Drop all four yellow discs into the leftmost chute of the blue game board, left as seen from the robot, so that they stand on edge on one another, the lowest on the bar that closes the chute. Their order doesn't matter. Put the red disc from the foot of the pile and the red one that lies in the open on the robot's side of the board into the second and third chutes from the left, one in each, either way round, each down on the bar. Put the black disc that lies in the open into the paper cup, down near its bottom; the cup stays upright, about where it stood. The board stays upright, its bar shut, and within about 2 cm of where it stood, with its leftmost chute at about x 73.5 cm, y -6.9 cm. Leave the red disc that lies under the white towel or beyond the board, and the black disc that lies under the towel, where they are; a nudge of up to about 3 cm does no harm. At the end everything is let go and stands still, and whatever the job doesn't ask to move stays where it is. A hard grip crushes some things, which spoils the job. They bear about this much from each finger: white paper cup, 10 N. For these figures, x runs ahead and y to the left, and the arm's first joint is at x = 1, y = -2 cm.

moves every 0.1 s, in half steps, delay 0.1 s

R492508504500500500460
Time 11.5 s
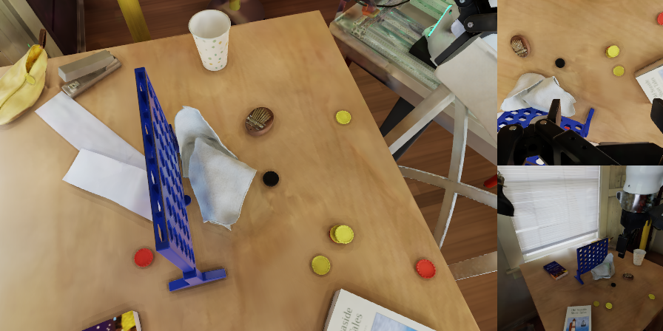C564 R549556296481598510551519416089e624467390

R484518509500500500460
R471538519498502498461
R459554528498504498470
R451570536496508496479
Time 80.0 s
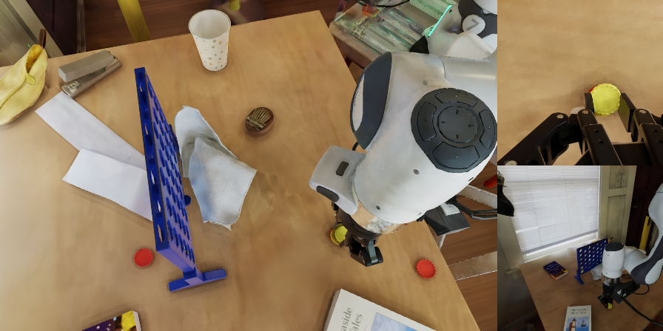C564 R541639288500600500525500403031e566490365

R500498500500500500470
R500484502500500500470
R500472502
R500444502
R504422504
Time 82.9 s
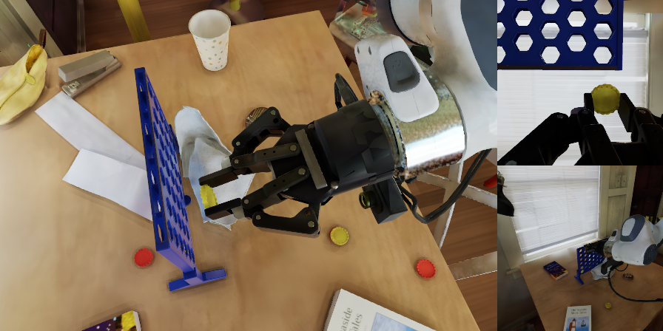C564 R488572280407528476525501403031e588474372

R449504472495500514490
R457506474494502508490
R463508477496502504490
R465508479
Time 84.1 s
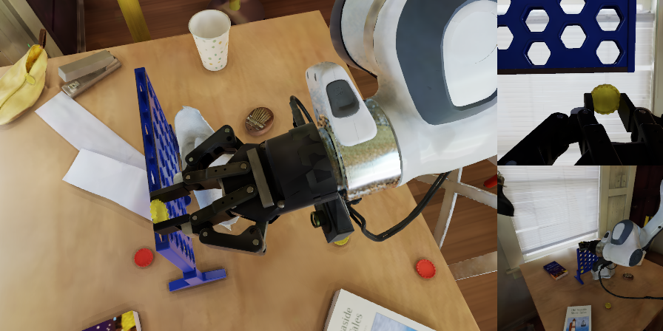C564 R477574277405521476525499403031e577480370

R488504488
R488504490
R490504492
R494504496
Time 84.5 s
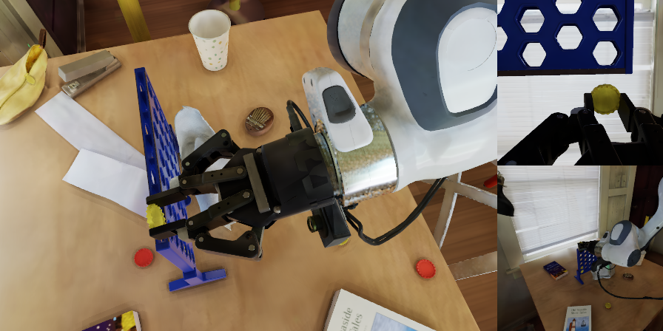C564 R476574276405521476524499403031e576481369

hold
hold
R502496502
R502496502
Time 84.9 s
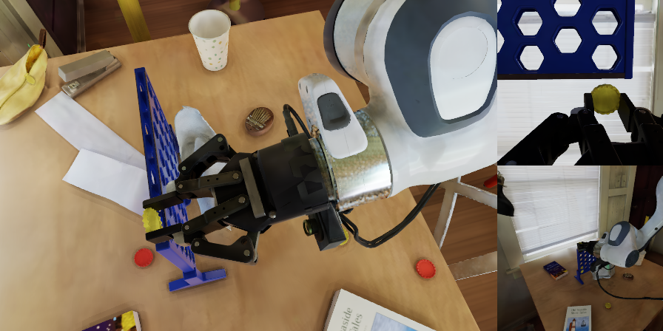C564 R475575275405521476524500403031e575481369

R502496502
R502496502
R502496502
R502496502
R502496502
R502496502
R502496502
R502498502
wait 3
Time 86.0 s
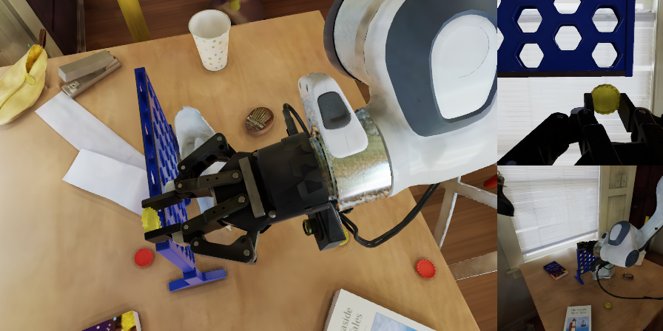C564 R475574275405520476524500403031e575481369

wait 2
R502506502
R502512502
R502514502
R500516502
R498514500
R496512500
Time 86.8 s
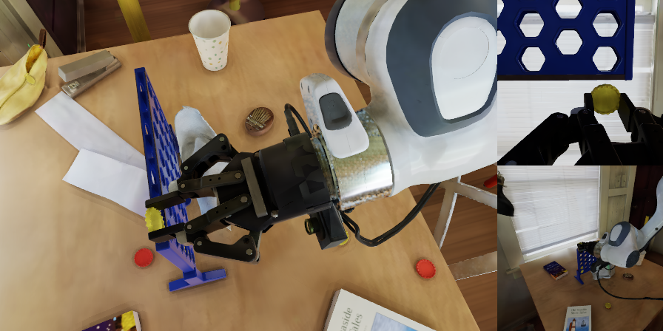C564 R475575275405521476525500403031e575481369

R494512498
R494512498
R494512496
R492512496
R494514496
R496516496
R498516496
R502514498
R500514498
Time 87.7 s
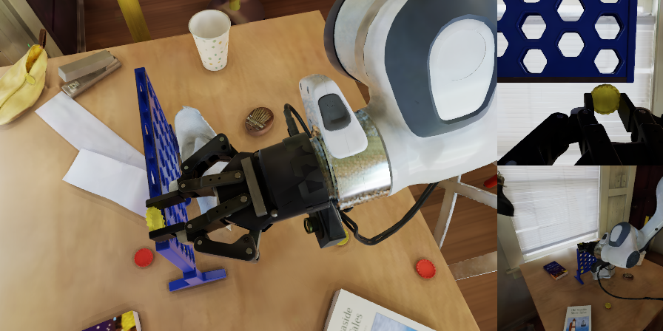C564 R475576276405521476525501403031e575482369

R500512498e484510503
R498510498
R498510498
R496510498
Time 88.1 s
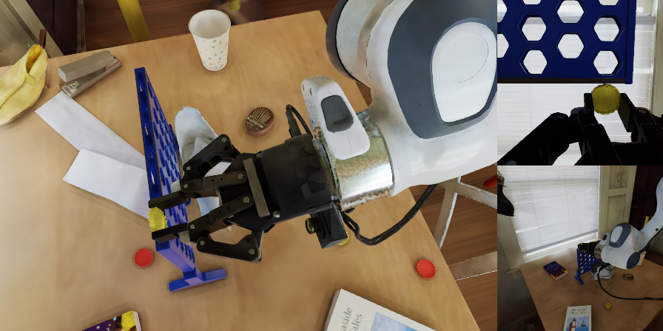C564 R476576276405520476525501403031e575482369

R494510498
R494510498
R496510498
R498510498
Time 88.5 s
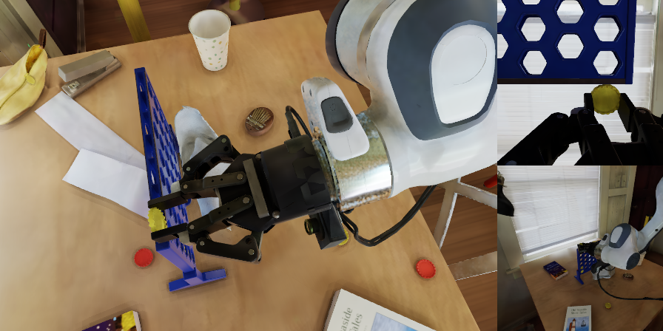C564 R475576276405520476525501403031e574482369

R498510498
R498510498
R498510498
R500510498
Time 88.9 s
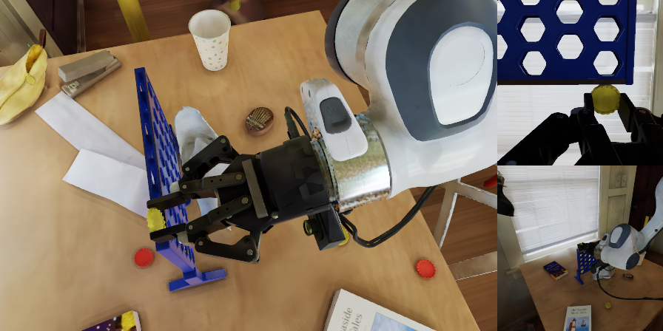C564 R475576276405519476524500403031e573482369

R498498498
R494488498
R496488498
R496488498
R498486496
